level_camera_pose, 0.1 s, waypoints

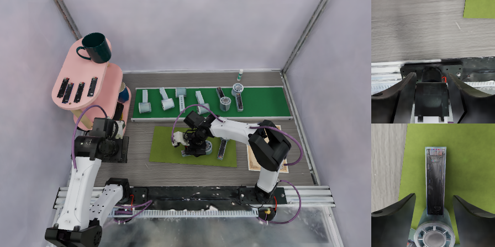R 29 919 375, -40 91 -11, -18 4 98, 55. L -282 780 283, 2 94 34, 100 0 -5, 46. Camera 966, -2 87 49, 100 2 0
R507730344460591489482504598055 L430695321502594534600500495046

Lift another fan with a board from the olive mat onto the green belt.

R505732344459591492483501598056 L430695321502594533600500495046
